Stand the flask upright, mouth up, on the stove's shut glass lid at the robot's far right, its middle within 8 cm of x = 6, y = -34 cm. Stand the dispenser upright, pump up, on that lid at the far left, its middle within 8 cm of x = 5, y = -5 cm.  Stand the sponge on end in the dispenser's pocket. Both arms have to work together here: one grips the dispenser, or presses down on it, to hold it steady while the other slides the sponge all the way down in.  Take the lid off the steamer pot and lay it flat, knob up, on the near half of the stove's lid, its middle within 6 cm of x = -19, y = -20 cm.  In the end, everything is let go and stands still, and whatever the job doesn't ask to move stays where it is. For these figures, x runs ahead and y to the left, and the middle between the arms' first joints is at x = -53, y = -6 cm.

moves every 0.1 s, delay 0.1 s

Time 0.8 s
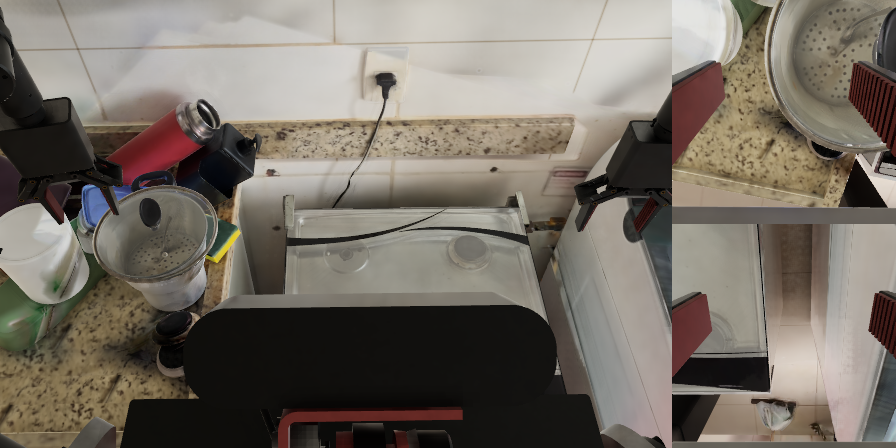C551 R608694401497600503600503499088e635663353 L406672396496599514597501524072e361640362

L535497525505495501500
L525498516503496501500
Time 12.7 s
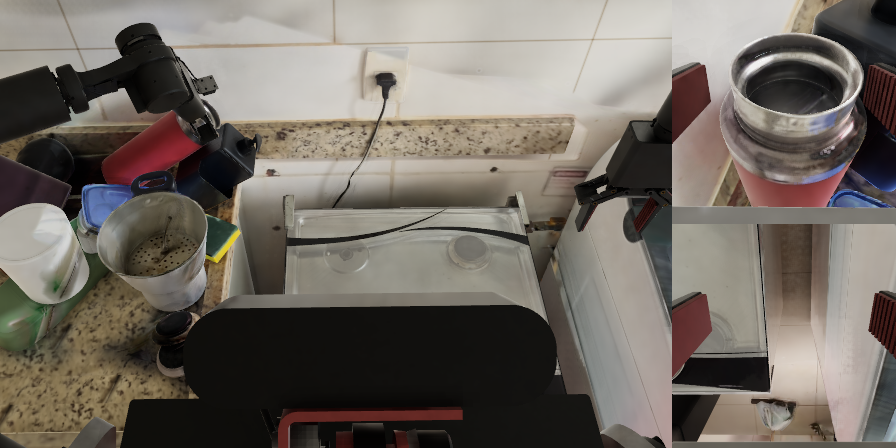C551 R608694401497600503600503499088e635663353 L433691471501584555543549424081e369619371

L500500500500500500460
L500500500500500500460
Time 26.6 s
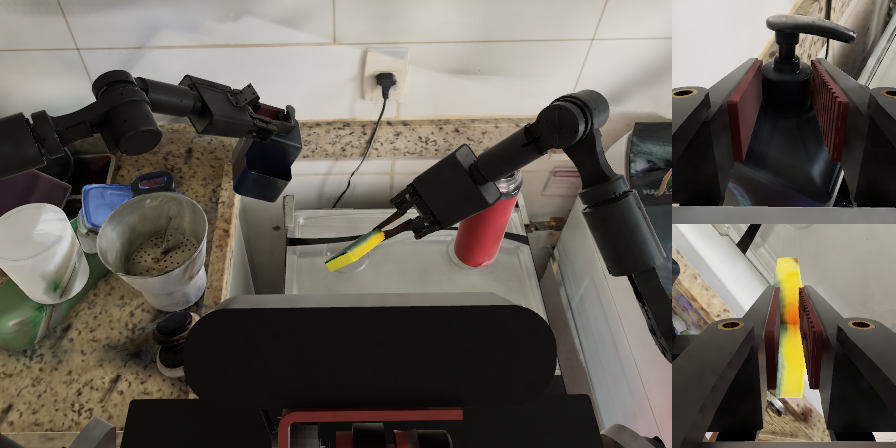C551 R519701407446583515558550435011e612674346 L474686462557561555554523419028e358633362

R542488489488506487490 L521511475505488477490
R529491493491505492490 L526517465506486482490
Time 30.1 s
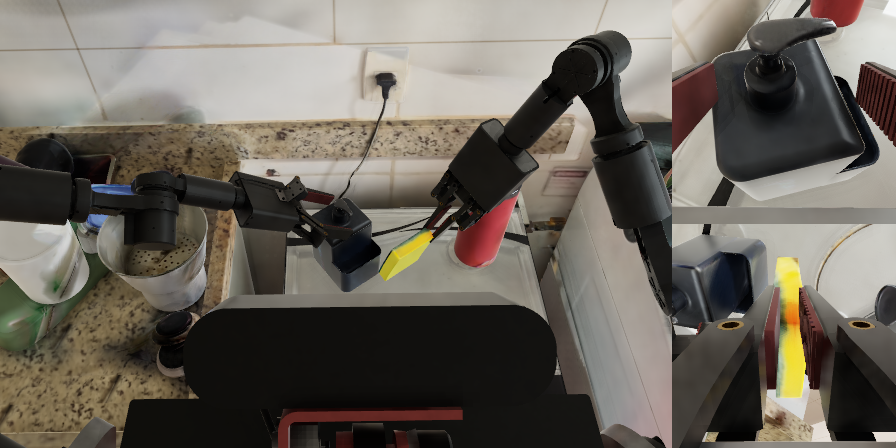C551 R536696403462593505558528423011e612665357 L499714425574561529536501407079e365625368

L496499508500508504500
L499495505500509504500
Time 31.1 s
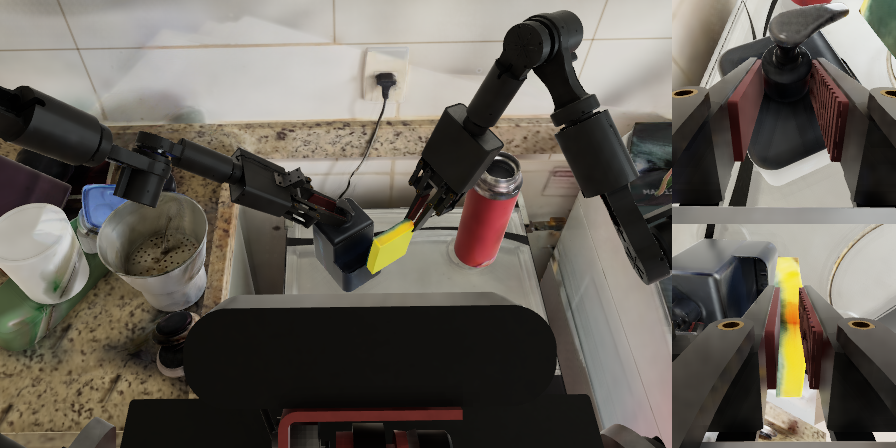C551 R528699412470595497558516420011e600654365 L498713427574565516519502402028e386596376

R473503519494501496490 L498504500
R481501512496500497490 L497505500
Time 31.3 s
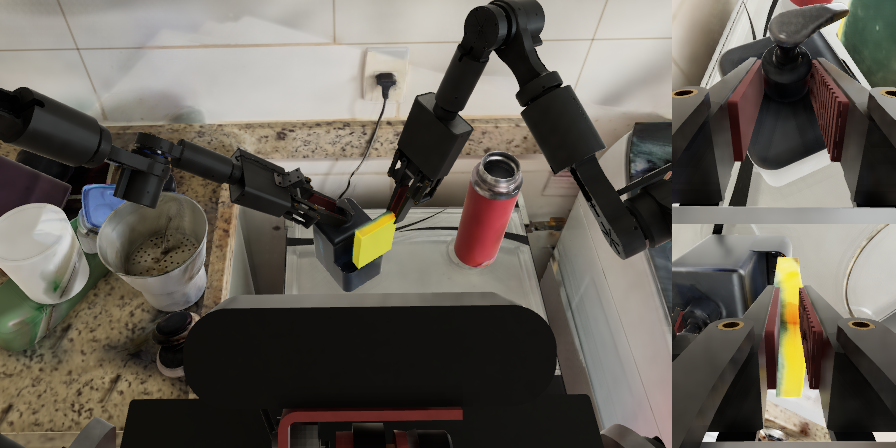C551 R521700417474596493558509419011e592646368 L498713427574565516520502402028e385596376

R490500506 L497504500
R496499501 L498503500
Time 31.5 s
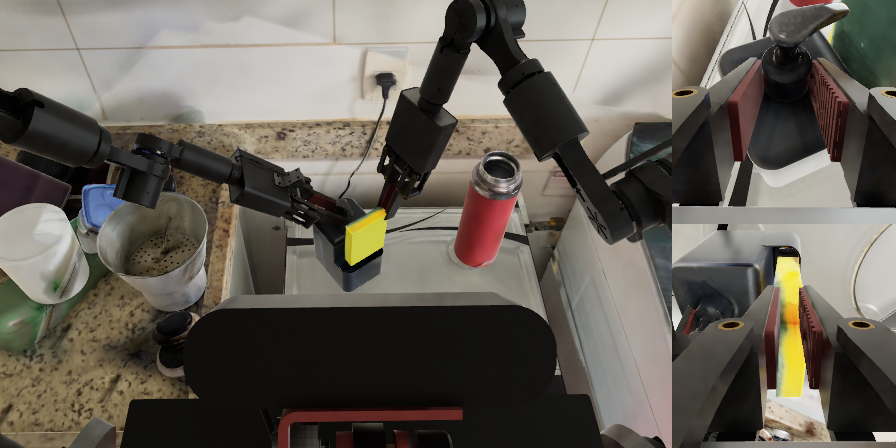C551 R518700419476597490558507419011e587642370 L498713427575565516520501402028e385597376

L498503500
L498503500
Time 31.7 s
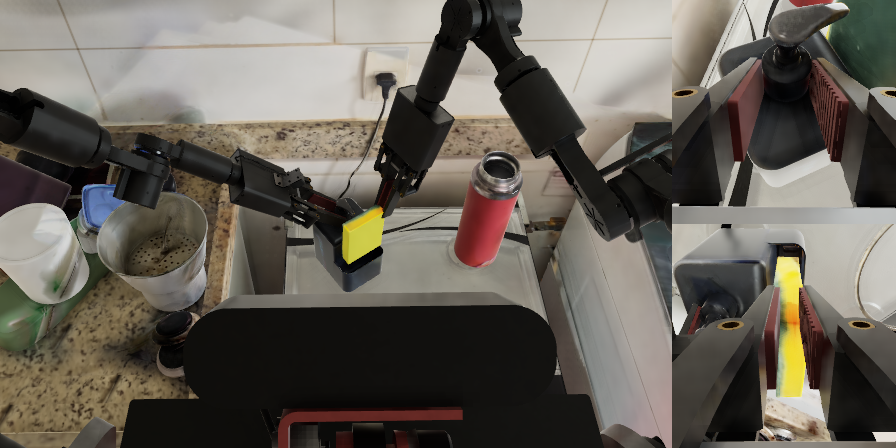C551 R517700419476597490558506419011e586641370 L498713427575565516520501402028e385597376

L497504500
L497503500
L498503500
L498504500
L498503500
L498503500
L497503500
L497503500
L497503500
R500505501499500499490 L498503500
R499510501498500498490 L498503501
R498513501 L497504500
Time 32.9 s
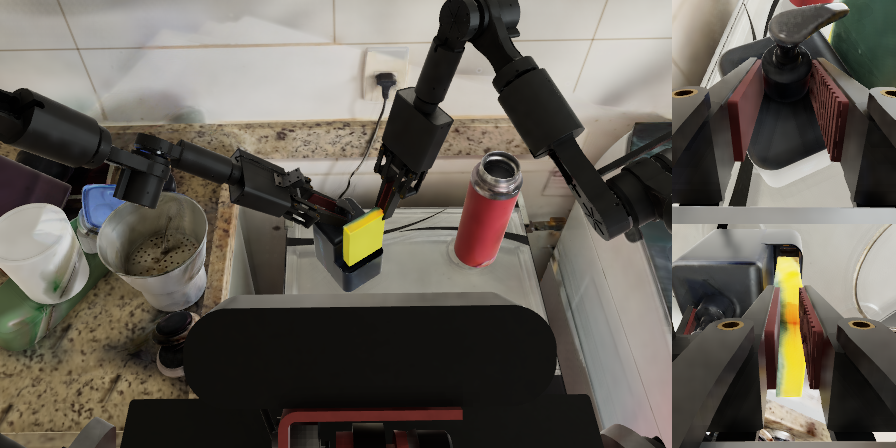C551 R518702419477597489558505419011e585640370 L498713427575565516520501402028e385597376

R498515500499501499490 L497503500
R500516500 L498503500
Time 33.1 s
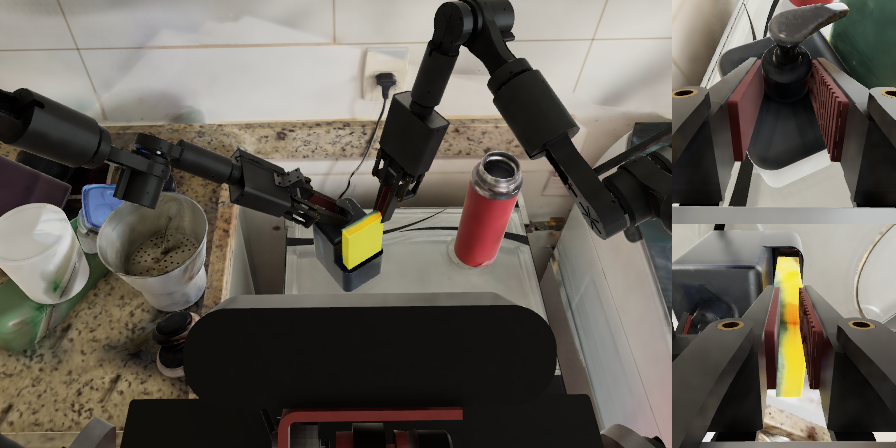C551 R517704419478597488558504419011e584640370 L498713427575565516520501402028e385597376

R500517500 L498504500
R501518500 L498503500
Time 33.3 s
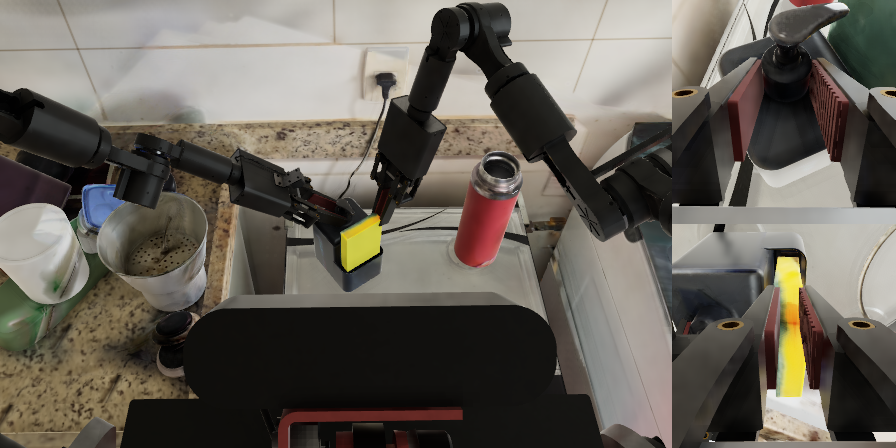C551 R517707420478597489558504418011e584640369 L498713427575565516520501402028e385597376

R501518500 L497503501
R501517500 L497503501
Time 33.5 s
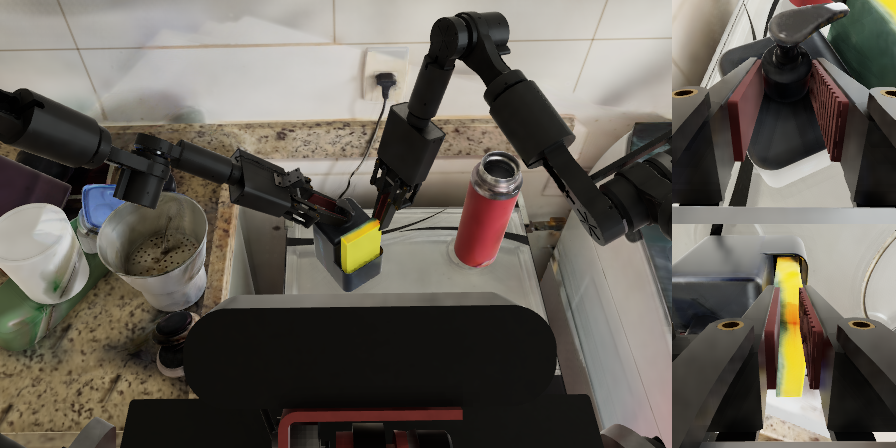C551 R517711420478597489558504418011e584642369 L498713427575564516520501402028e385597376

R500517499 L497503501
R500518500 L498503500
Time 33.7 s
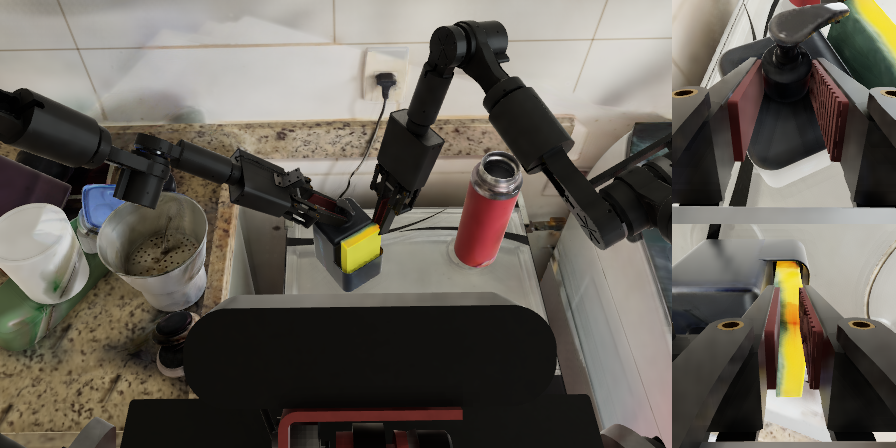C551 R517714420478597489558504418011e584643368 L498713427575564516520501402028e385597376

R501518500 L498503500
R501515499 L497503500
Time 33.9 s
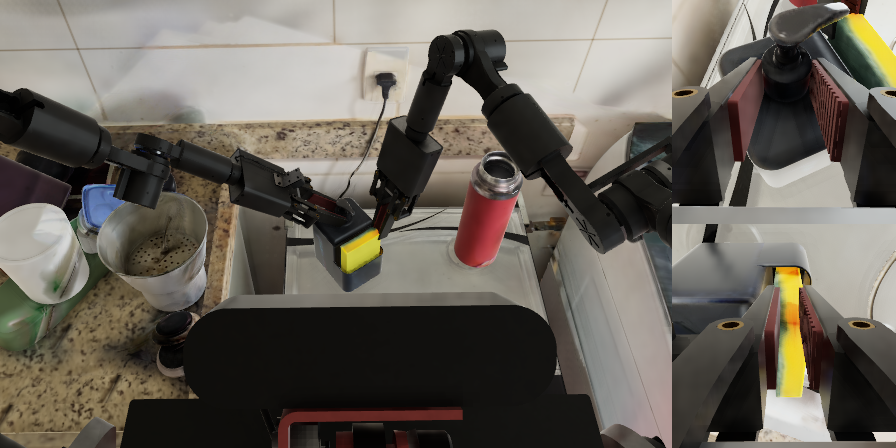C551 R516718420478597489558504418011e584644368 L498713427575564516520501402028e385597376

R501513499 L497503500
R500508500 L498503501
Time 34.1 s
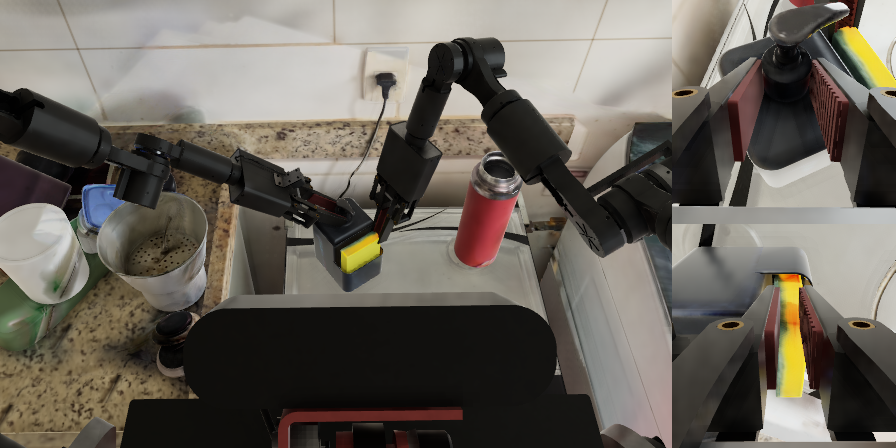C551 R517721420477597489558504418011e584645367 L498713427575565516520501402028e385597376

R500503500 L498503501
L497503500
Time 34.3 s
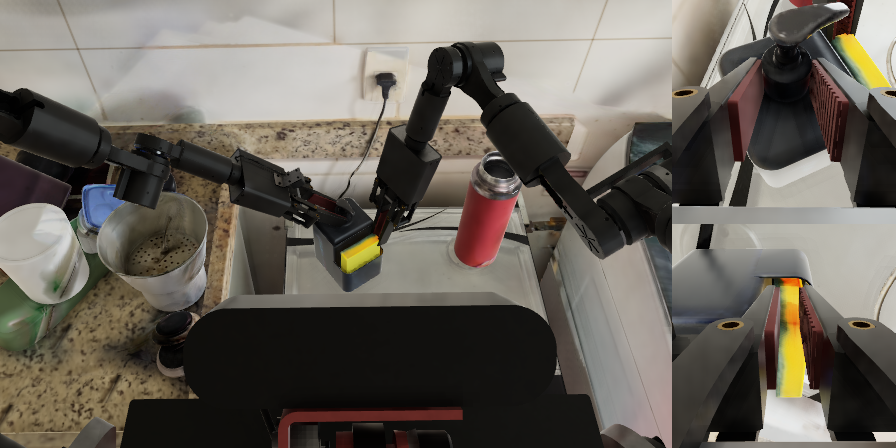C551 R517722420477597489558504418011e584645367 L498713427575565516520501402028e385597376

L497503500
L498503500
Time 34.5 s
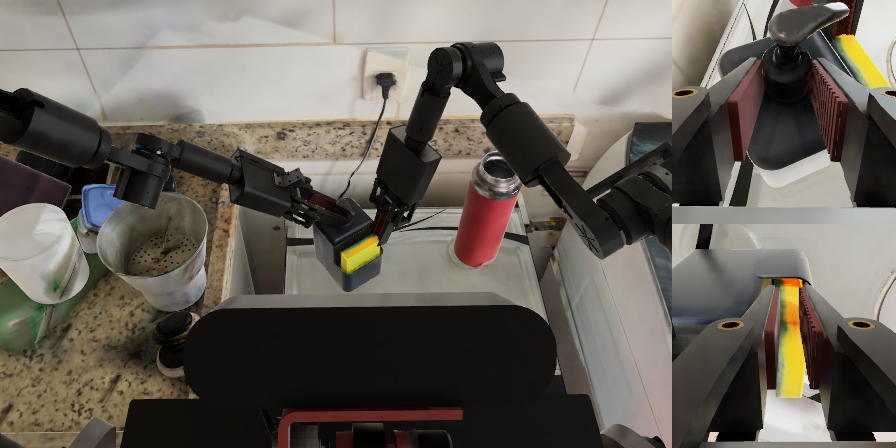C551 R517722420478597489558504418011e584645367 L498713427575565516520501402028e385597376

L498503500
L497503501
L497503501
L498503500
L498503500
L498503500
L497503501
L497503501
L498503500
R501500499499500500518 L498503500
R502500497500500500518 L497503500
R502500498500500500516 L497503500
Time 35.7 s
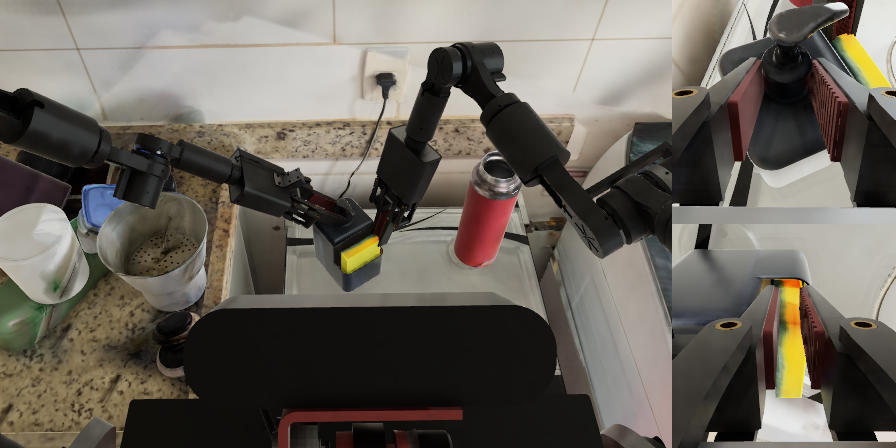C551 R517723420478597488558504418018e584645367 L498713427575565516520502402028e385597376

R501500500500500500505 L498503501
R501494501 L499499501
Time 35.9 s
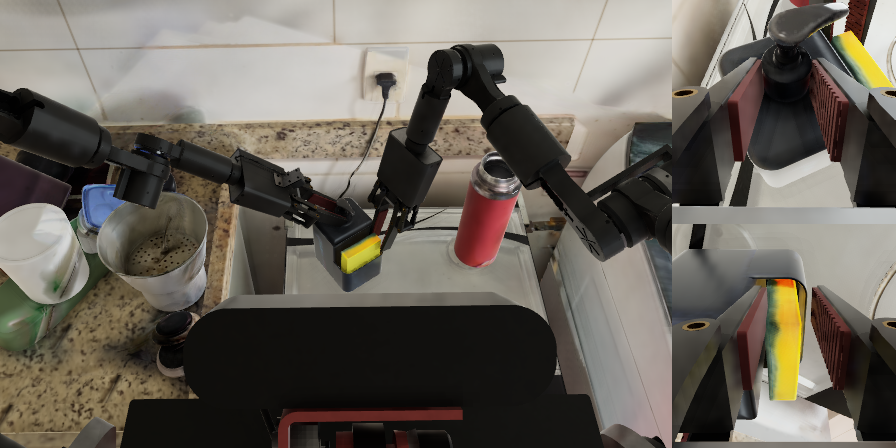C551 R517723419478597488558503419027e584646366 L498713427575565516520502402028e385597376

R503489502 L500495501
R505481502 L501495500500500501540
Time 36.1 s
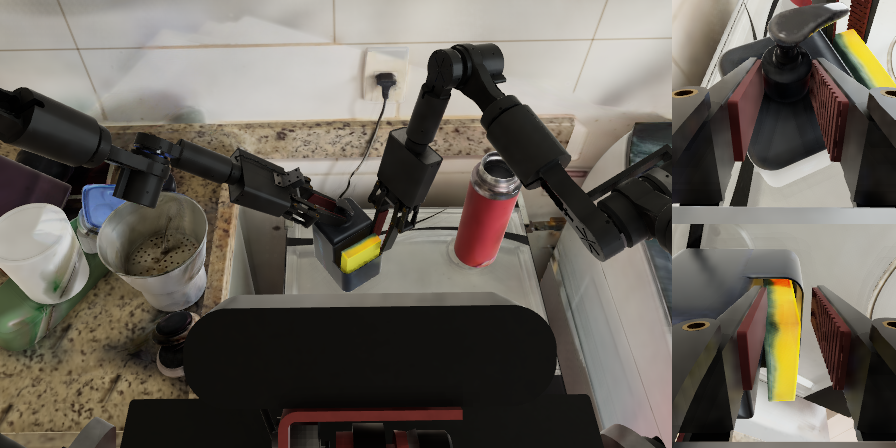C551 R517722418478597488558503419027e585646367 L498713427574565516520502402028e385596376

R506474501 L502495500501500500540
R508469490500500500523 L501496501501500500540
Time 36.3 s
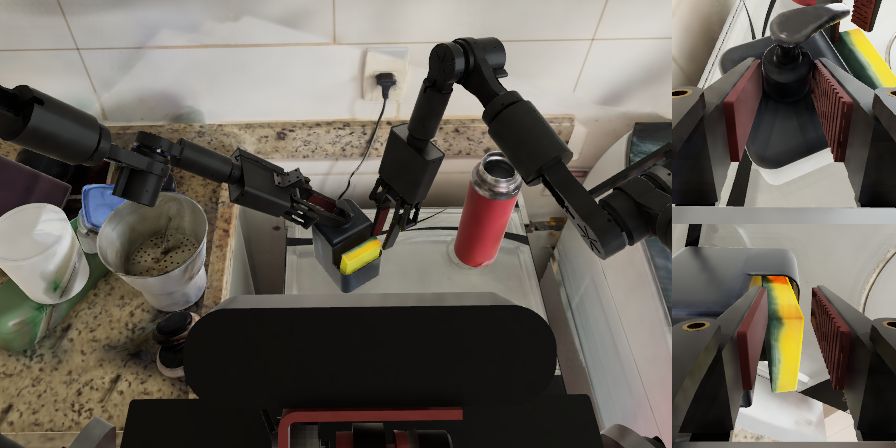C551 R518718418479597487559502419027e585646367 L498713427573566516520502402040e386595376

R510467479500500501523 L501497500500500500524
R510471476501499501516 L501498500500500500509
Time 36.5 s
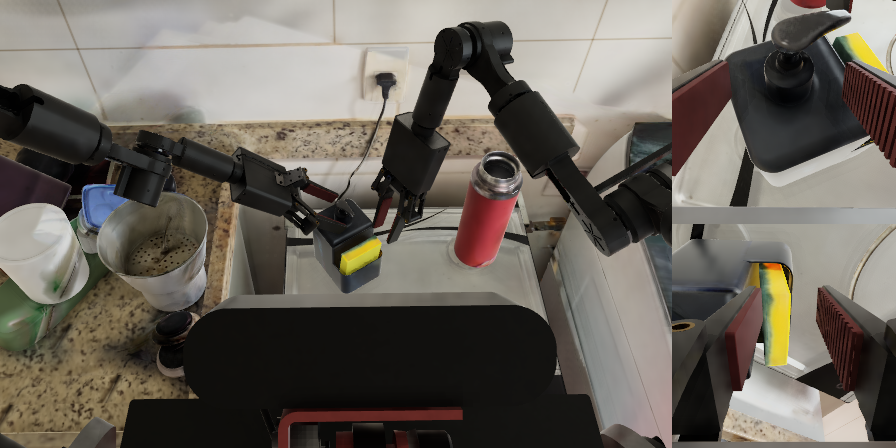C551 R519711415478597487558503419040e587646367 L498712427573566516519502402068e386595376

R510477476
R506483483 L496496499
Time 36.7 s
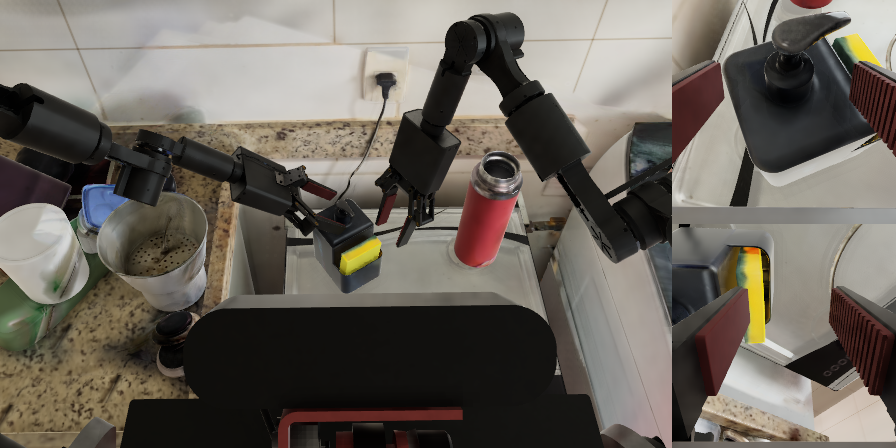C551 R521705410478597488559503419049e590648367 L498712427573566516519502402073e386595376

R504489490 L491491498
R503495495 L481483497
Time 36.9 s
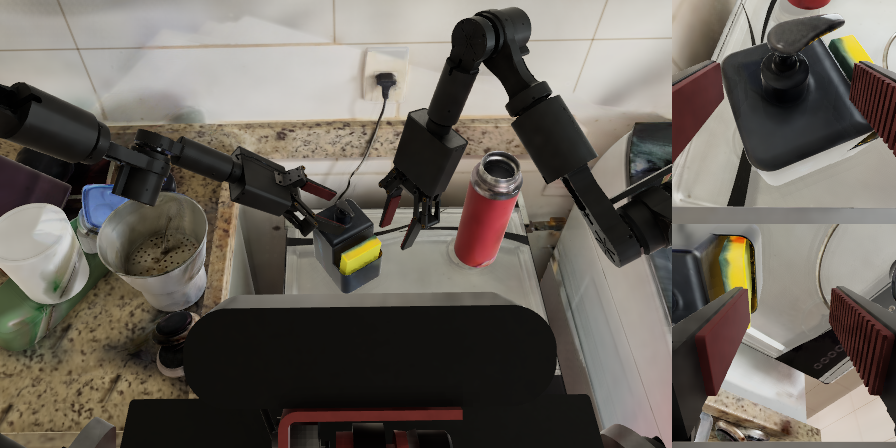C551 R522702406478597488559503419049e591650366 L497711426574566516519502402073e385593376

L474476495
L472473496
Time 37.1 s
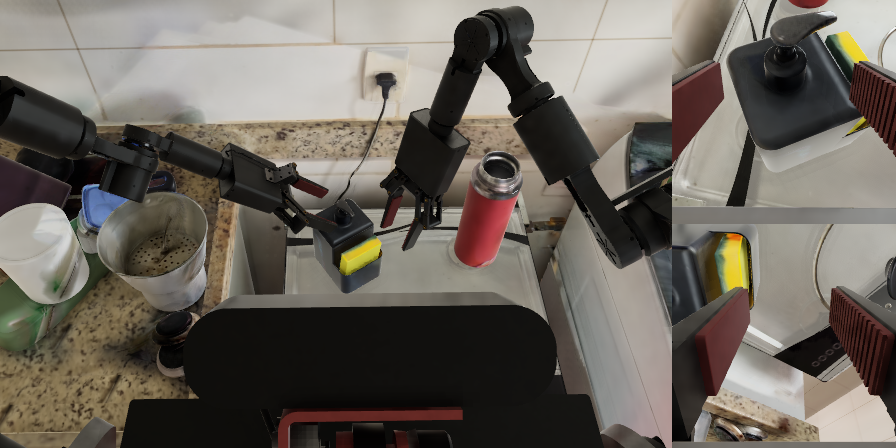C551 R523701405478597488559503419049e592650366 L493707425573566516519502402073e381590375

L472472496
L479479497
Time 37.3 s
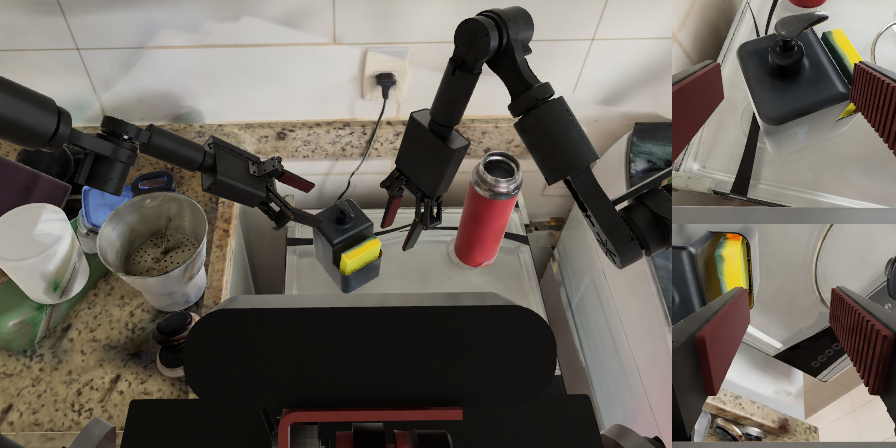C551 R523701405478597488559503419049e592650366 L487702424573566516520502402073e375585373

L487485499
L494493500
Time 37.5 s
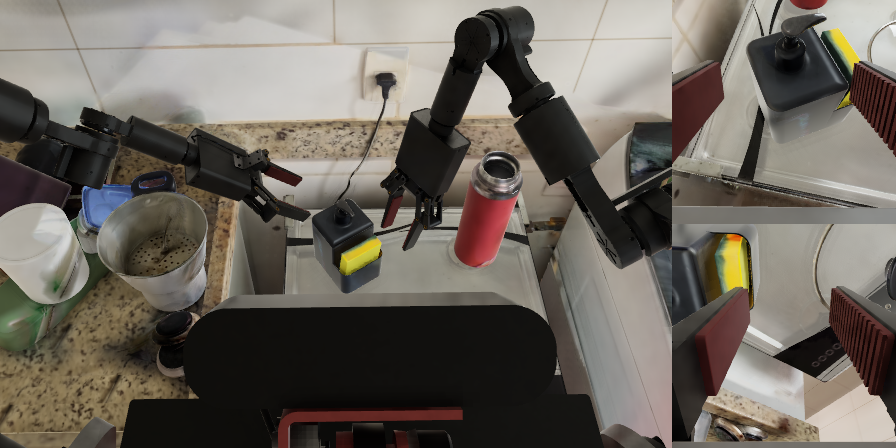C551 R523701405478597488559504419049e592650366 L482698424573566517520502402073e372582371

L499497500
hold
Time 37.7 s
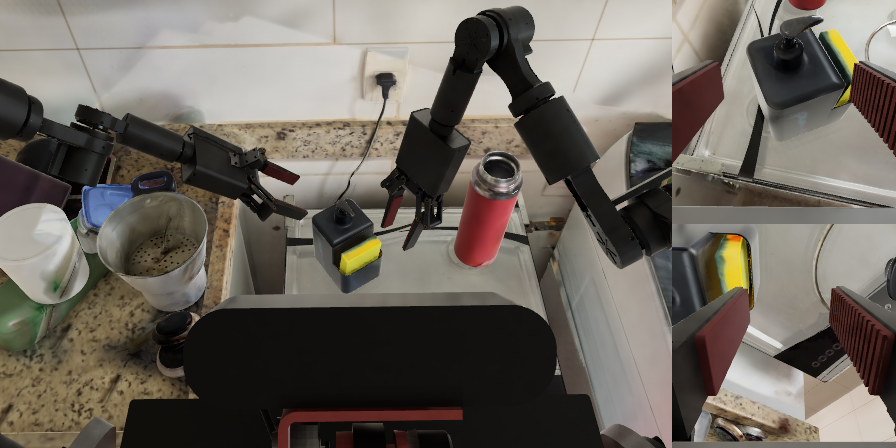C551 R523701406478597488559504419049e592650366 L482697424573566516520502402073e371581370

hold
hold
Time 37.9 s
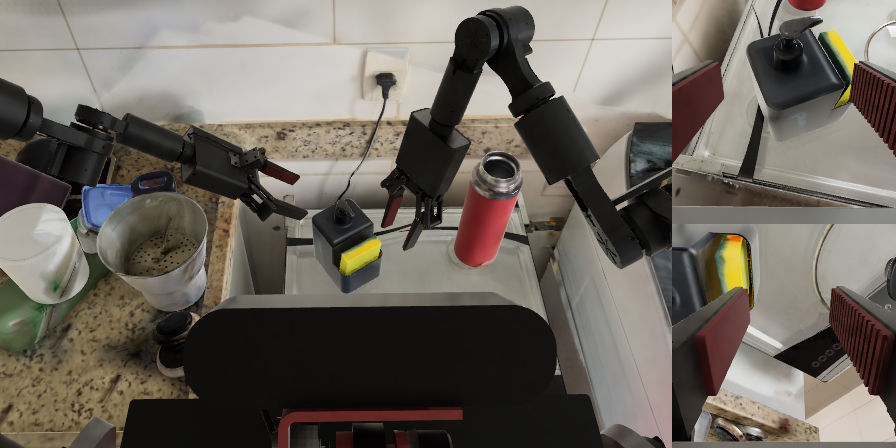C551 R523701406478597488559504419049e592650366 L482697424573566516520502402073e371581370

hold
hold
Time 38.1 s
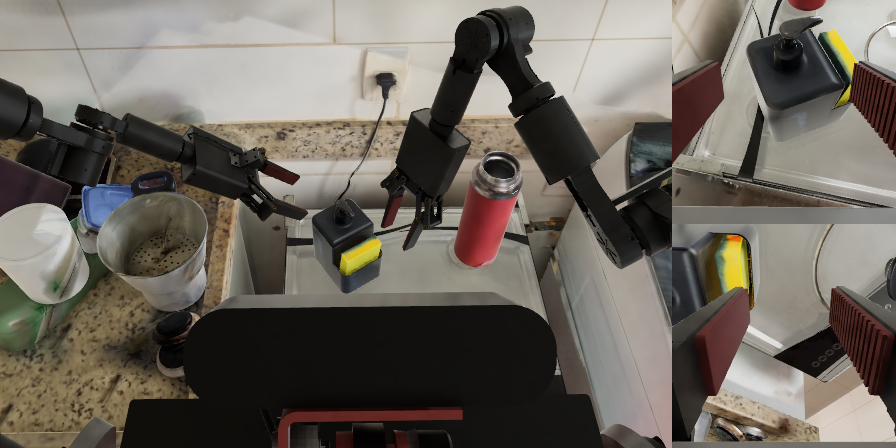C551 R523701406478597488559504419049e592650366 L482697424573566516520502402073e371581370

hold
hold
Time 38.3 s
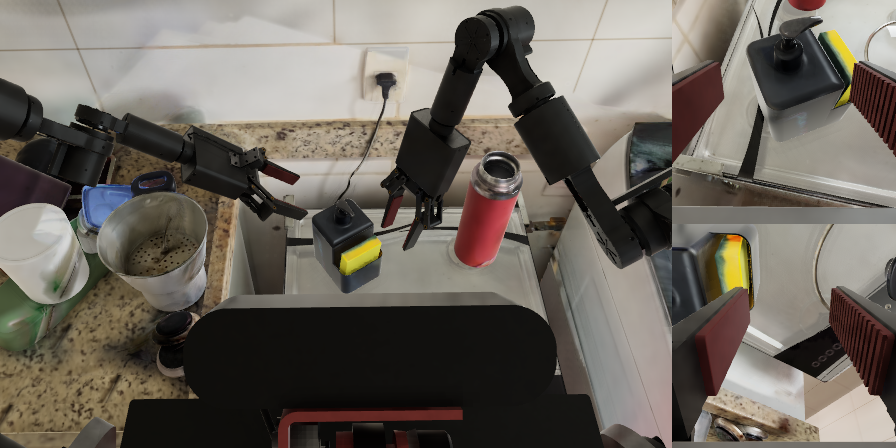C551 R523701406478597488559504419049e592650366 L482697424573566516520502402073e371581370

hold
hold
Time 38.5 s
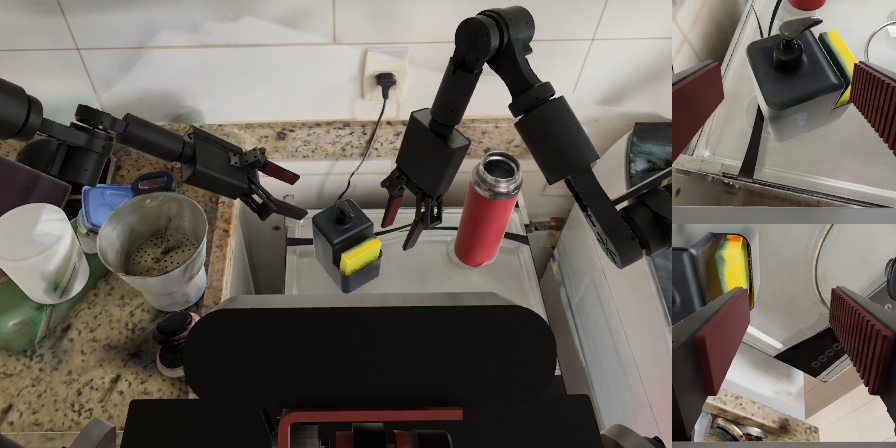C551 R523701406478597488559504419049e592650366 L482697424573566516520502402073e371581370

hold
hold
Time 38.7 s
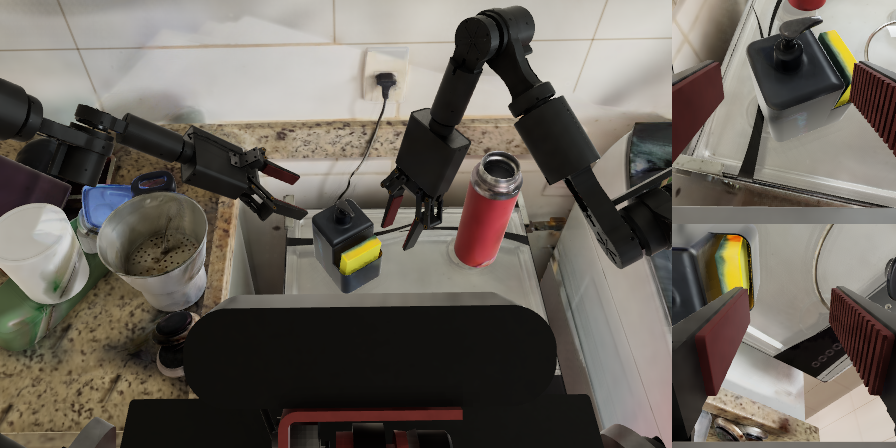C551 R523701406478597488559504419049e592650366 L482697424573566516520502402073e371581370

hold
hold
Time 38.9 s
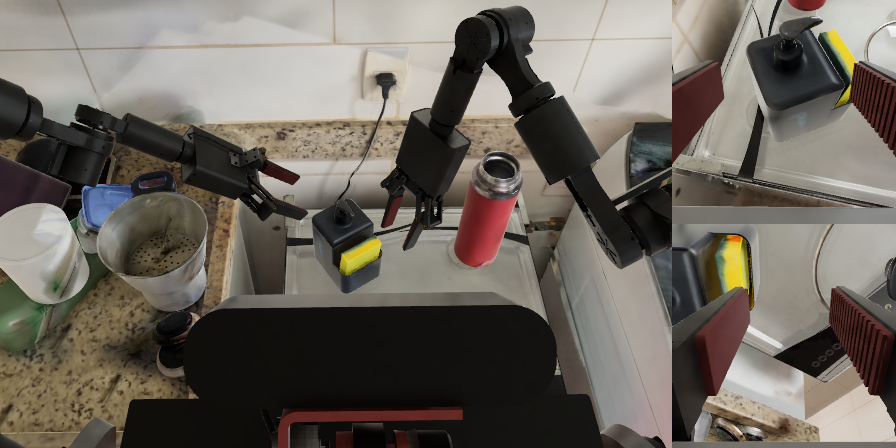C551 R523701406478597488559504419049e592650366 L482697424573566516520502402073e371581370

done
